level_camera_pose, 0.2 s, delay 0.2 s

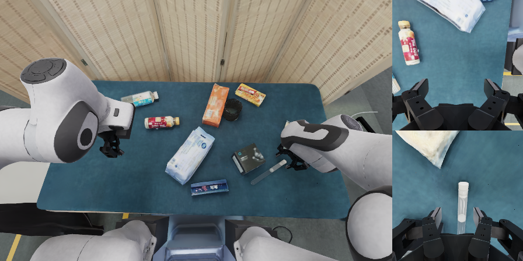R 373 798 191, -19 98 -9, 54 3 -84, 50. L -249 555 205, 1 100 0, -5 0 -100, 85. Camera 865, -2 92 39, 100 2 0
R593699298481598491554503416050 L438639301501600500495500400085

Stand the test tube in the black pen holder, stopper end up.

R593698296481597488552500415050
